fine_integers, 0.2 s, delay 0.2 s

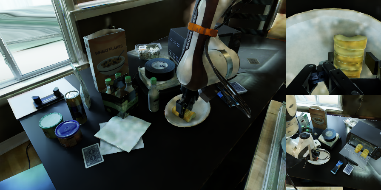R 390 -31 34, 7 0 -100, 13 99 1, 59. Camera 177 511 545, 51 -62 -59, -80 -60 -4
39007,-3086,3375,1951,30680,33,5910

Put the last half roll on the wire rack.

39854,-3273,3384,2110,30501,-64,780
